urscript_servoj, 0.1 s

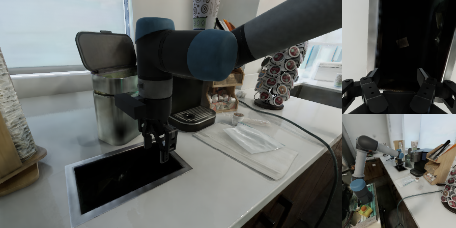R joints -165 -63 91 -118 -90 -80, 584 290 49, -1 0 -100, 100 9 -1, 64. Camera 271 471 320, 74 -53 -41, -57 -82 4
servoj([-2.8880, -1.1010, 1.5876, -2.0528, -1.5710, -1.4039])
rq_move(63)

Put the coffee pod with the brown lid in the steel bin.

servoj([-3.0564, -1.1723, 1.6623, -2.0568, -1.5717, -1.5892])
rq_move(62)
